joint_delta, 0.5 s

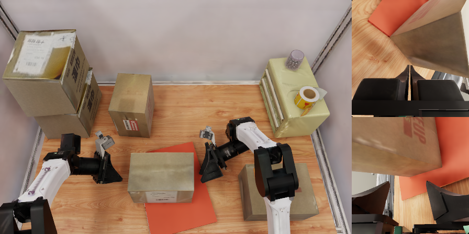R joints 12 135 96 -83 -72 -66, 299 -92 74, -36 89 -28, 57 -2 -82, 85. L joints 6 95 56 -42 56 29, 281 200 94, 17 -81 -56, -53 -55 64, 0. Camera -6 -5 1027, 49 1 -87, 0 -100 -1

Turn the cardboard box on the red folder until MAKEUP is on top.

R509473473462478475501 L495537526481543493500
